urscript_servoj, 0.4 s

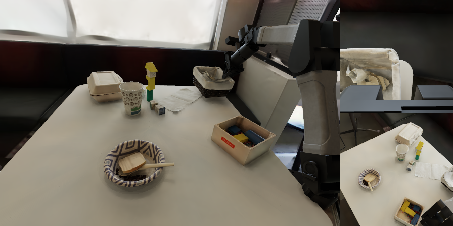R joints -63 128 120 -41 -13 -1, 287 -477 92, 49 -46 -74, -80 -58 -16, 10. Camera 278 364 367, 27 -80 -53, -93 -35 6
servoj([-1.0984, 2.2337, 2.0868, -0.7203, -0.2274, -0.0121])
rq_move(221)

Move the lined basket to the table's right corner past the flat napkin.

servoj([-1.1014, 2.2622, 2.0459, -0.6951, -0.2080, -0.0081])
rq_move(255)
